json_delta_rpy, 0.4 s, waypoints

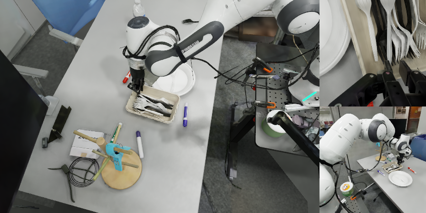R 738 176 72, 4 14 -99, 34 93 14, 20. Camera 536 660 893, 10 -45 -89, -98 -21 -1

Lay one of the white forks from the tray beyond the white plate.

{"arm": {"position": {"x": 1.8, "y": 0.7, "z": -30.4}, "rotation": {"roll": -0.4, "pitch": 0.0, "yaw": 2.6}, "grip": 0.23}}
